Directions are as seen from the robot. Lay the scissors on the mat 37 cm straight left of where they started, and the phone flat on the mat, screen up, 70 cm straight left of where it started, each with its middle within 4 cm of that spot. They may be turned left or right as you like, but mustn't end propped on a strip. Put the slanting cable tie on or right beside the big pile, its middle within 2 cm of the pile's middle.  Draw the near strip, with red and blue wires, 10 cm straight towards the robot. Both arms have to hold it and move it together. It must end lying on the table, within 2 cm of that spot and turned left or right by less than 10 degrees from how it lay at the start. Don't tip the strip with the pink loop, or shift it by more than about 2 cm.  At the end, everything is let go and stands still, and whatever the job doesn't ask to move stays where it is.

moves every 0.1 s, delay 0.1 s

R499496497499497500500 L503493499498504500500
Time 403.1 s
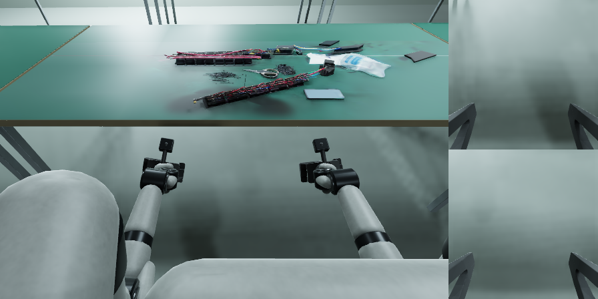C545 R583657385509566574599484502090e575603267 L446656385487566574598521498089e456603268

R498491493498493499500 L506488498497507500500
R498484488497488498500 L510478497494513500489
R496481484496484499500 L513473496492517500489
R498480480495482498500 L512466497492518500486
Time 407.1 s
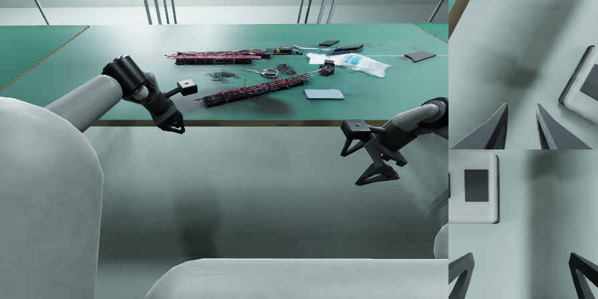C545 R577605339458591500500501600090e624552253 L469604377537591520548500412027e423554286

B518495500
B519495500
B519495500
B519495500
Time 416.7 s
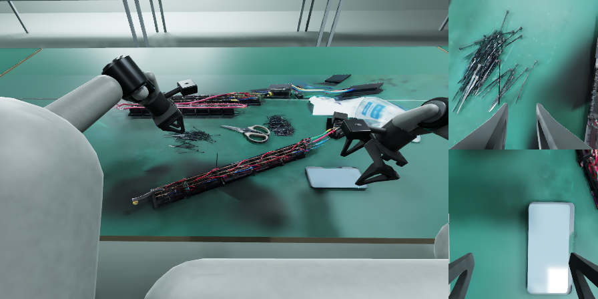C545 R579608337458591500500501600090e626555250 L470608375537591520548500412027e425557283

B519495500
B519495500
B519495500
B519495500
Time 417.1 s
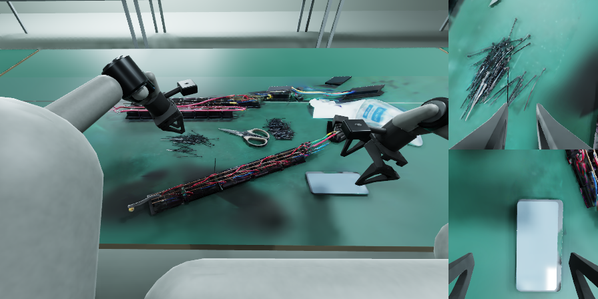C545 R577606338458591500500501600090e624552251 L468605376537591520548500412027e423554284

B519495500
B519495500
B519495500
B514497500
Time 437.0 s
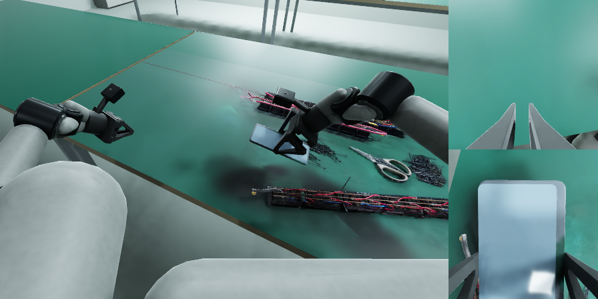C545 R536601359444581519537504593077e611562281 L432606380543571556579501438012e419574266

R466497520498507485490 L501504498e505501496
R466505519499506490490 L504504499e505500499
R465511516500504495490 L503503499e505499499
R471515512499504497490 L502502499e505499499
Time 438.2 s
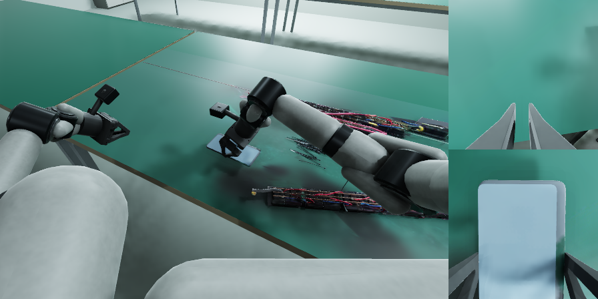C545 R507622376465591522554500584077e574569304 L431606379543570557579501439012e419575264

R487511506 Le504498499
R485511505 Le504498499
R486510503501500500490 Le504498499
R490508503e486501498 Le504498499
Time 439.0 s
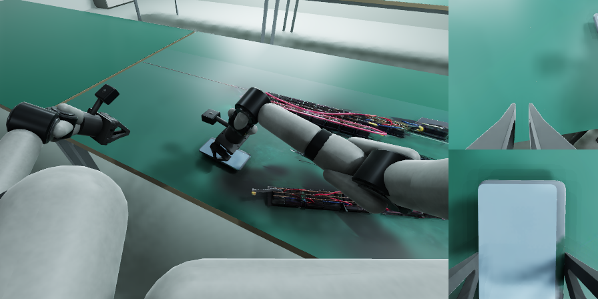C545 R501629378465591523556500583076e567570305 L431606379543570557579500439012e419575264

R495507500 Le504498499
R496505500 Le504498499
R497502500e494499497 Le505498499
R497501500e495498497 Le505498500
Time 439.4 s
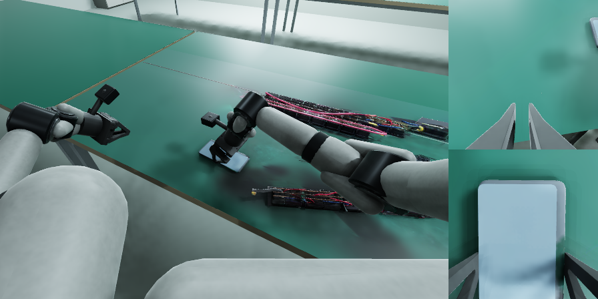C545 R500632379465591523556501583076e566571305 L431606379544570557579500439012e419575264

R497500500e495498497 Le505498499
R497500499e495498497 Le504498499
R497500499e495498497 Le504498499
R497500500e495498497 Le504498500
R498500500e495498497 Le505498499
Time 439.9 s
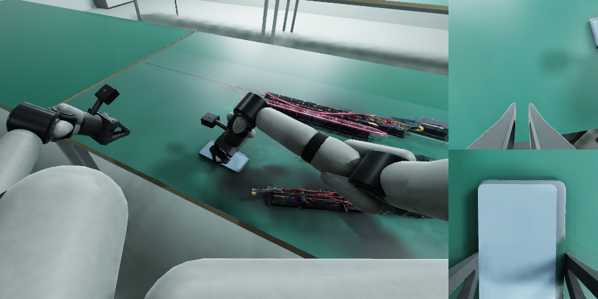C545 R500632379466591523556500583076e566571305 L431606379544570557579500439012e419575264

R498499500 Le505498499
Re497498497 Le504498500
Re497498497 Le504498499
Re497499497 Le504498499
Re497499497 Le505498500
R500501500500501500515
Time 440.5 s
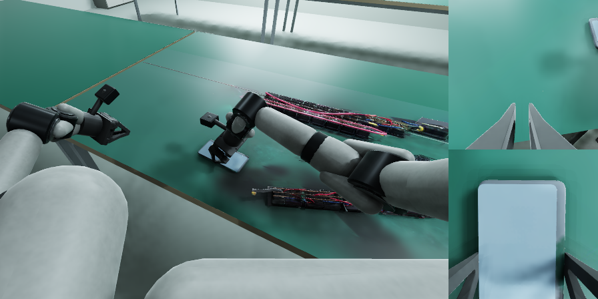C545 R500632379466591523556500583076e566571305 L431606379544570557579500439012e419575264

R500501500500501500515
R500502499499500500514
R501502500
R501502500
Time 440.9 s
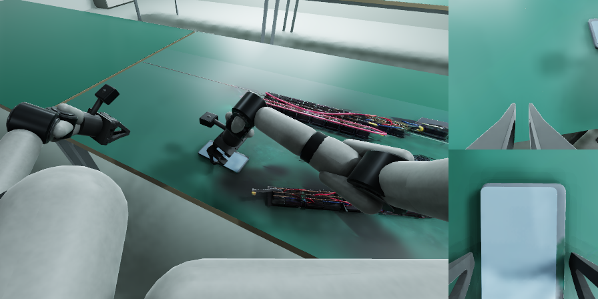C545 R499632379465591523556500583090e565571305 L431606379544570557579500439012e419575264

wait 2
R501499500 L511501496500502500505
R500495500 L521502493501505500505
R504488498 L530503489501507500511
R508484496 L532504487500508500508
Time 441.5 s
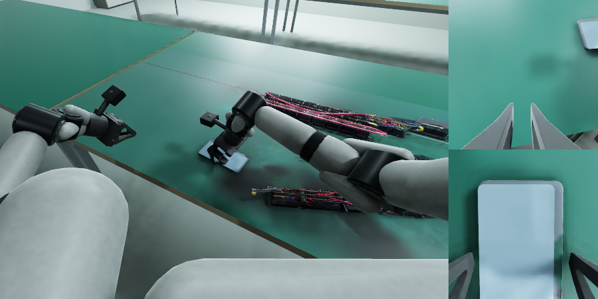C545 R500631379466591523556499583090e566570305 L437606377546569555576501435018e420576263

R511483497500499500500 L533503488501508500505
R522487493500498499500 L531503489501508500509
R530487488499497499500 L534505487501508499509
R535487486499497498500 L535504487501508499505
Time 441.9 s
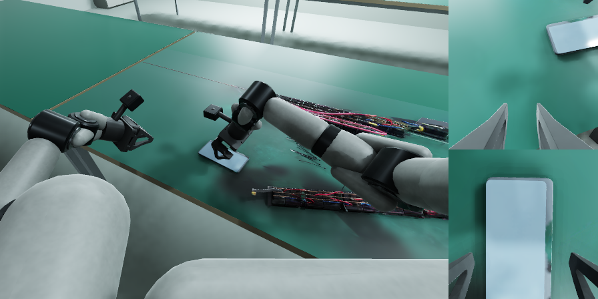C545 R504623377465591524554499584090e572568304 L450607372553568551568502427029e420578260

R538492485498496498500 L535503487501508500509
R537495483498495498500 L534503489501508500509
R539498484499495498500 L532503489501508500505
R525500489499497498500 L518502494501505501500
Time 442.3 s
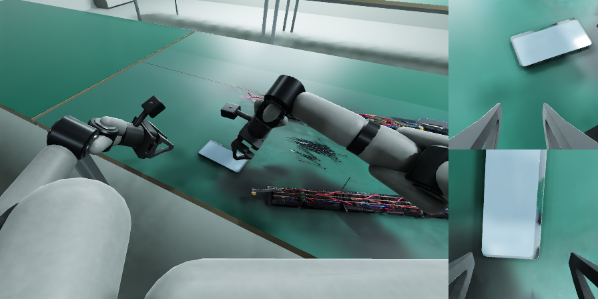C545 R518619371466592521550499587090e586564301 L466608366560567544558501419039e421579259

R524500488499497499500e523484492 L518501494502505501509
R527499484498496499500e527481489 L524502493502506501509
R540498485499496497500 L533502489502508501505
R529500492 L518501495501504501500e497494504
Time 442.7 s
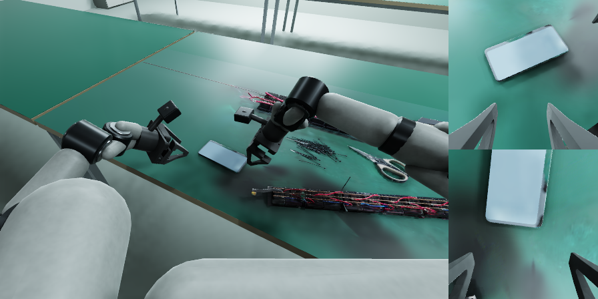C545 R527618366466592518545499589090e596558297 L476609362564566538550501413047e421579259

R525501489499497499500 L518498497502504503508e495490508
R527500485499496500500 L524500494501506505508
R538500482499496498500 L533501490500508505505
R527501487498498498500 L516499497501504504500
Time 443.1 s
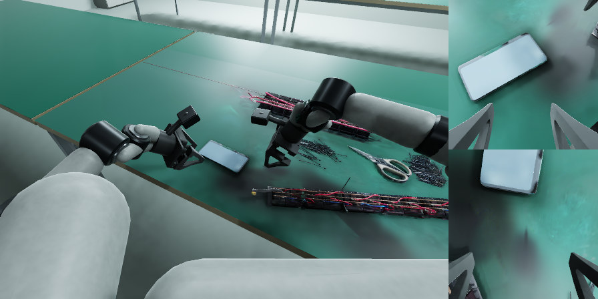C545 R538617362467593517541498591090e604553291 L487610358566568532541503409054e420577262

R524501487498497499500 L516497498501504504507
R527499485499496499500 L523500495500506506507
R538499482499496498500 L533500491499508507505e502486524
R527500488498498498500 L519496498501504505500e500486518
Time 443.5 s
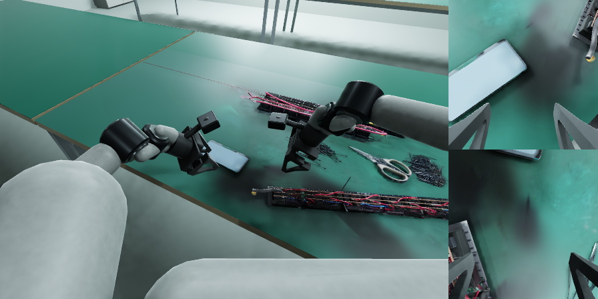C545 R549616358468594515537498593090e611546285 L497611353564573524532503405061e421574267

R525500487498497498500 L516495501502503505507
R527500484499496499500 L522500497500505506507
R539500482499496498500 L532502492498508506500
R528501487498498498500 L518498499500504505500
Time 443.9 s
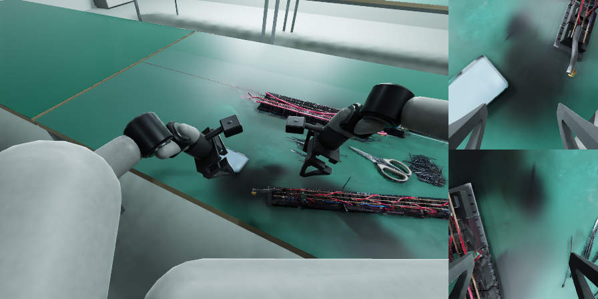C545 R559615353468594513532498595090e616539278 L508611349561577518523504403067e423571274

R526502486498498498500 L519497500501504505507e508489520
R527500483498496499500 L525501495500506506507e512488524
R538500481498496498500 L532499493499507506505
R527502486498498498500 L518496502501504504500
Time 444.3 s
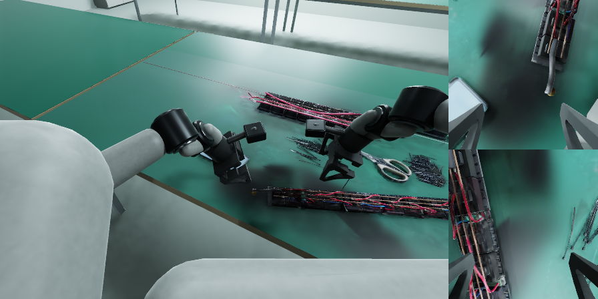C545 R570613349470595511528498596090e619533271 L518612345557582510513503401074e427568282

R524502485498497499500 L520498500501505505507
R526501482498496499500 L525503494499506507507
R538501480498497498500 L535501490498508506500
R526501486498498498500 L522496499501505503500
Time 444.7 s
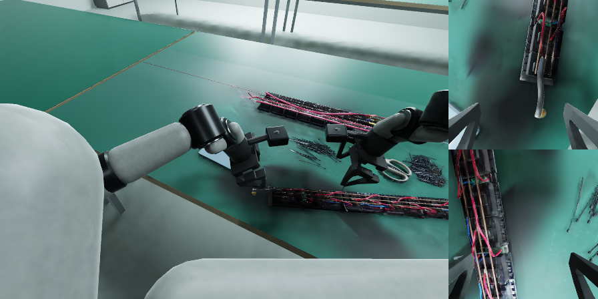C545 R580613344471595509523498597090e621526264 L528612342552586504505502400080e434566290

R525502485498498498500 L519498498501504504507
R530502483498496499500 L521503495499505506507e521490520
R540501480498497498500 L531501491498508506500e528489524
R529502486498499498500 L520497498500504504500
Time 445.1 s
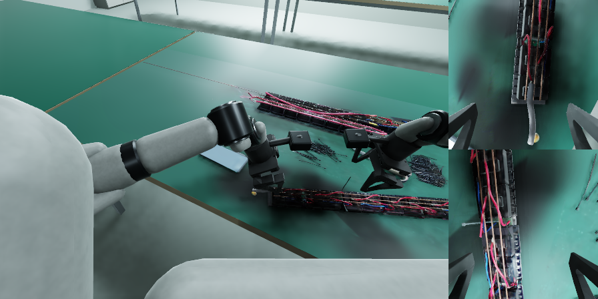C545 R590612339471596507517498598090e621521259 L537612339546589500496502400086e441564297

R522502487498499498500 L513498499500502502500
R520502487498497499500 L507502500500501503500
R524501486498498499500 L506504500500501503500
R522502488 L507500500500502502500
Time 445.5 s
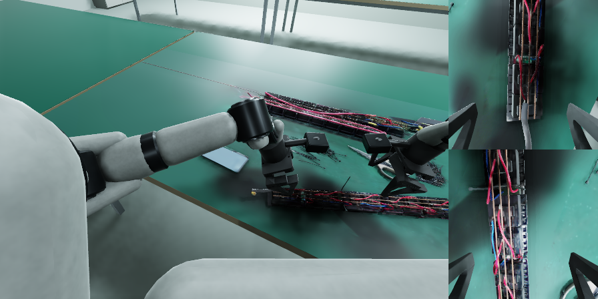C545 R598611335473596506514498599090e621517256 L543612337544590497492500400086e447562301

R516502489498499499500 L504501501
R511503490 L502502502
R510502492 L500502502
R510502492498499500500 L498502502
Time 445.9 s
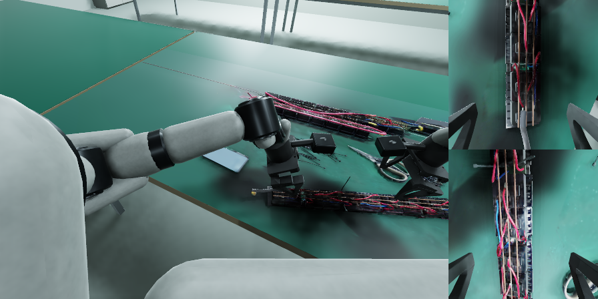C545 R603611333474596505513498599090e621515254 L545611337543590495489500401086e449562302

R510502492 L498502503
R510502492 L498502503
R509502492 L498502503
R509502493498500499500 L499502502
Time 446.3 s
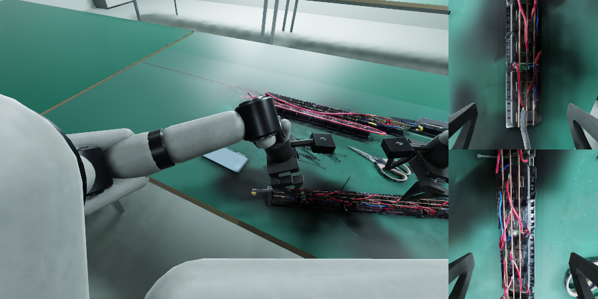C545 R606611332473596504512499599090e621514253 L545611337543590496490500401086e449562302

R506503494
R503503495
R502502496
R502502496
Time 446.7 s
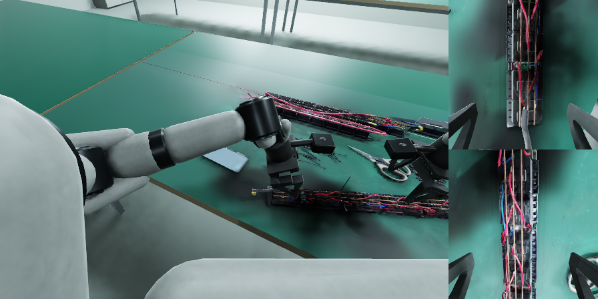C545 R607611331474597504511499599090e621514253 L545612337542590496490500400086e450561303

R502502497
R501502498
R501502498
hold
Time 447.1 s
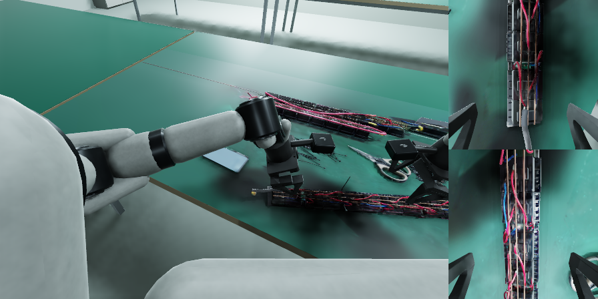C545 R608611330474597503512500599090e621514253 L545612337542590496490500400086e450562302

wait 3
R502510500501499500500 L501509499
R503519500 L503518498
R503531500 L504529496
R498537503501499501500 L505535496
R496525503 L504523497
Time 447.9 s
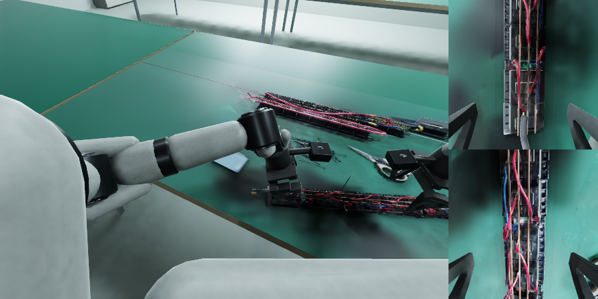C545 R611619329475597502511501599090e621517255 L545619337541591496491500400087e451565302

R495519503 L503518499
R496519506 L503517501
R497518505 L502517501
R494513504 L501514499
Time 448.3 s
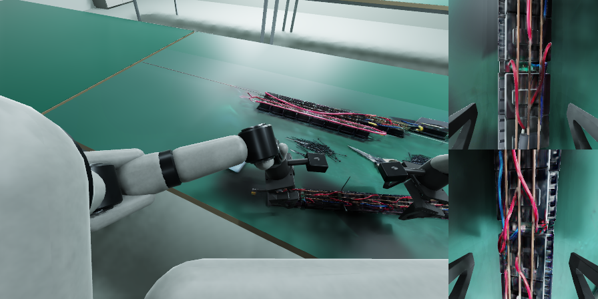C545 R611628328475597501511502599090e622523257 L545627336541591496491499400087e451568300

R496505505 L503506500
R497502506 L503502500
R497501505502499500495 L502501499501501499495
R497501506502499500495 L502501500501501500495
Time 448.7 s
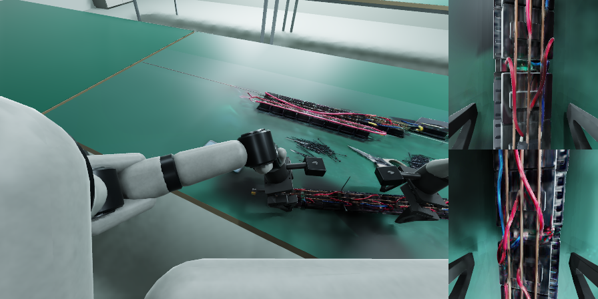C545 R610630328475597501510502599089e622525258 L545630336541591496491499400086e452570300

R496500506502500501491 L502501500501501500491
R496500506502500501491 L501501500500500500491
R498500504501500501491 L500500500500500499491
R499500502501500500491 L500500501500500499491
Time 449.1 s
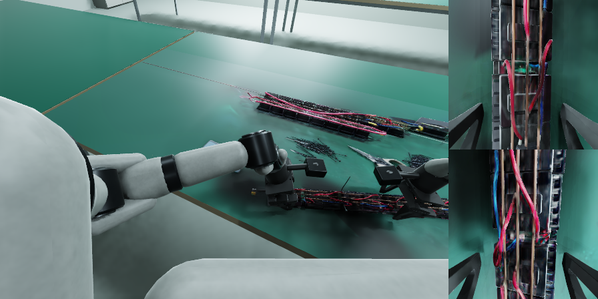C545 R610630329475597502510501600076e622525258 L546630336541591496490500400073e452570300

R499501501500500500491 L500501500500500500491
R499501500500500500491 L500501499500500500491
R499501499500500500491 L499501500500500500491
R499500499500500500491 L499501500500500500491
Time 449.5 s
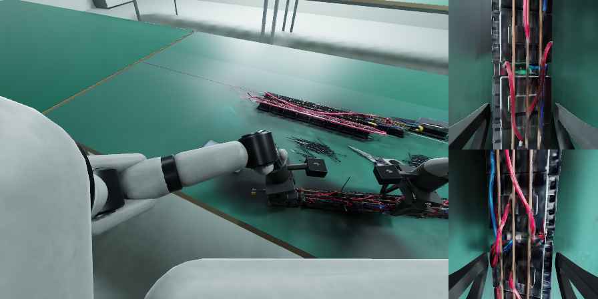C545 R610630330475597503509500600061e622525259 L546630336542591496490500401058e452570300

R501500500500500500491 L500501500500500500491
R502500500500500500491 L500501499500500500491
R500501499500500500491 L500501499500500500495
R500501499500500500495 L500501500500500500495
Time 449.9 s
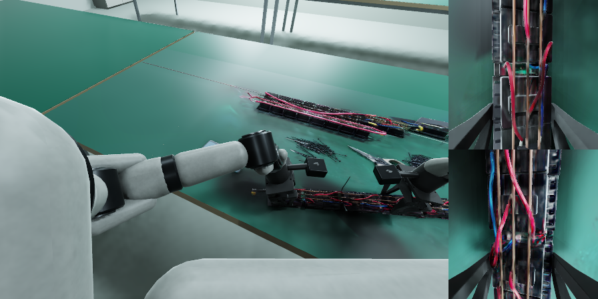C545 R610630330475597503510500600054e622525259 L546630336542591496490500401053e452570300

R500500500500500500495 L500501500500500500495
R498497497500500500495 L497498496500500500506
R496494492500500500506 L495495492
R492495481 L491494482
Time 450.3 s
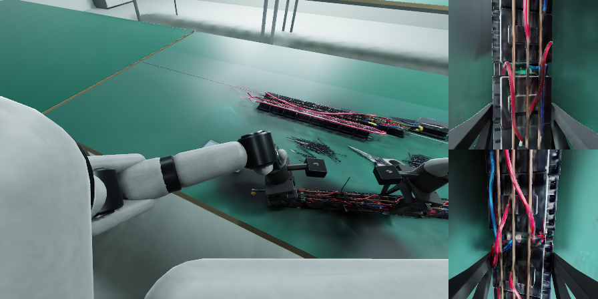C545 R609630329475597503509500600054e622524258 L545629335542591496490500401054e451570299

R488496474 L487496475
R486497470 L484499471
R486498472 L485500473
R490498479 L489500480
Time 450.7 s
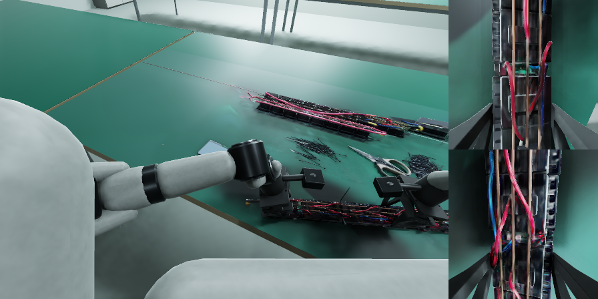C545 R604629319475597502510500600054e621519254 L540628326542591496489501401054e444569295

R492498484 L491500484
R493498487 L492500487
R493499488 L492501488
R495499491 L494501490
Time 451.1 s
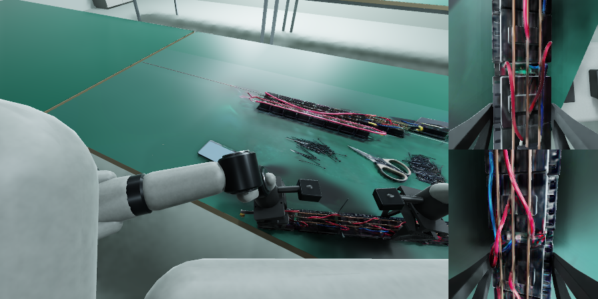C545 R601629312475597502510500599054e621516251 L537628319542591496489501401054e440569292

R496499492 L495501493
R498499496 L497500496
R498499496 L497501496
R497500495499500500500 L496501495499499501500
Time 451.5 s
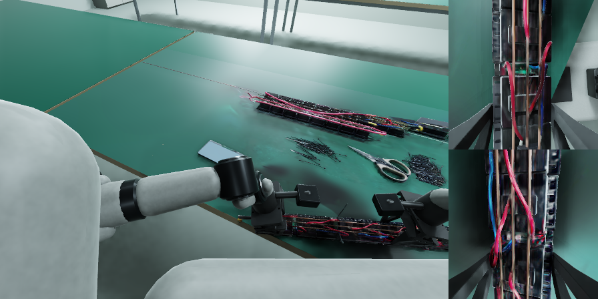C545 R599629310474597502510500599054e620514250 L535628316542591496489501401054e438569290

R496500493 L495502494e497494501
R497500494 L496501495e497493502
R498500496 L497501497
R499501498 L498502499499500500500
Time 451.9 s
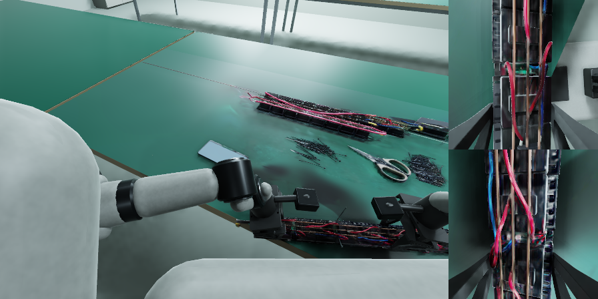C545 R598630308475597501510501600054e620514250 L534629314542591495490499400054e437568290

R500501498 L498502500
L498502499
hold
hold
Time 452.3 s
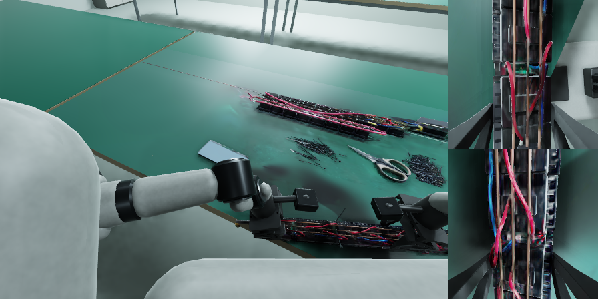C545 R598630308475597501510501600054e620514250 L534629314542591495490499400054e437568290

hold
hold
hold
hold
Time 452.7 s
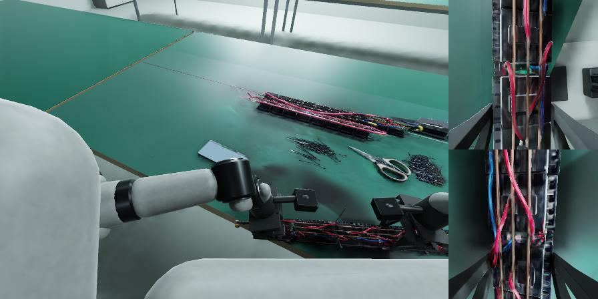C545 R598630308474597501510501600054e620514250 L534629313542591495490499400054e437568290

hold
R501500500499500500523 L500500501500500500523
R501500500499500500523 L499500501500500500523
R499501500499500500516 L500500501500500500515
R498501501
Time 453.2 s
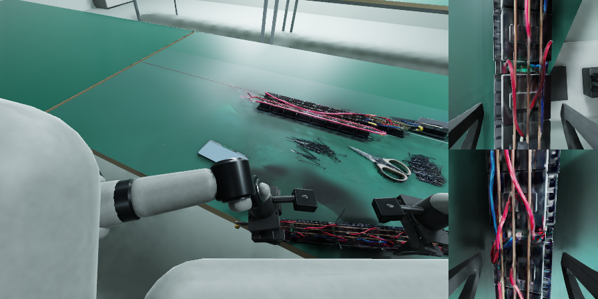C545 R598630307475597501510501599075e620514249 L533629314541591495490498400075e437568290

hold
hold
hold
R499497501 L501498500
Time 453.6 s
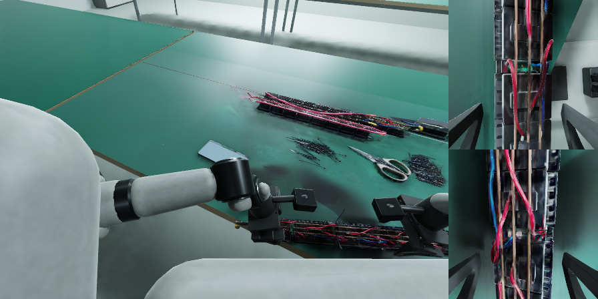C545 R599630307475597501510502599077e620513249 L533629314541591495491499400075e437568290

R499494501 L500495500
R500483501 L500485501
R500473501 L501475500
R509468518502505502500 L492471514501497499500
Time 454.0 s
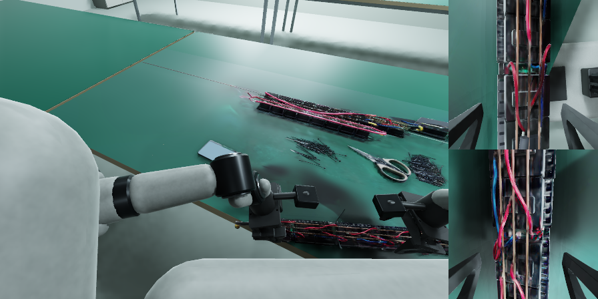C545 R598625308474597500510502599077e619512248 L534625314542591494490498401075e436566290

R515469533503511504500 L482472527501494498500e485479499
R518480536504512504491 L474484533502492499500e482478496
R514492530503510504491 L475492531502493499500
R508499526502509505495 L478496529502494498500
